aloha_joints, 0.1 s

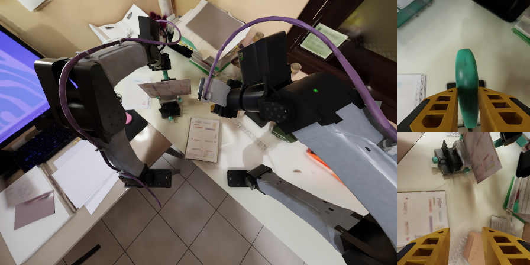R joints 28 67 64 -47 -12 -52, 264 -54 231, 45 47 -76, 89 -22 40, 31. L joints -8 120 94 -26 -8 -8, 545 183 121, 64 6 -77, 6 -100 -2, 19. Camera 51 -2 561, 29 0 -96, 0 -100 0
[-0.131, 2.088, 1.649, -0.450, -0.142, -0.133, 0.20, 0.481, 1.171, 1.114, -0.827, -0.208, -0.902, 0.33]

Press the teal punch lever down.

[-0.119, 2.132, 1.654, -0.379, -0.101, -0.106, 0.19, 0.481, 1.171, 1.114, -0.827, -0.208, -0.902, 0.32]
